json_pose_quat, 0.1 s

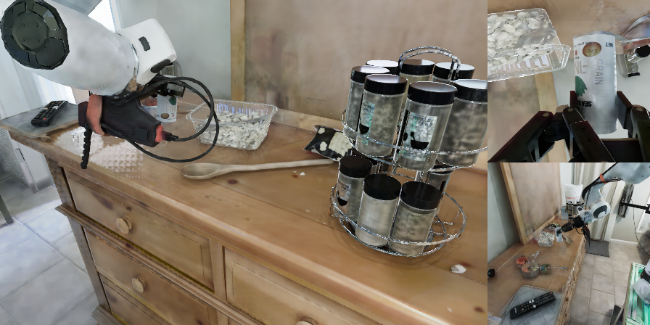R 585 24 142, 70 56 -45, -54 82 18, 40. Camera 271 -577 340, 57 66 -49, 75 -66 -2
{"arm": {"position": [0.585, 0.024, 0.142], "rotation": [0.475, -0.200, 0.828, 0.222], "gripper": 0.040}}

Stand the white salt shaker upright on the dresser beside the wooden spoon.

{"arm": {"position": [0.576, -0.003, 0.104], "rotation": [0.523, -0.232, 0.798, 0.191], "gripper": 0.001}}
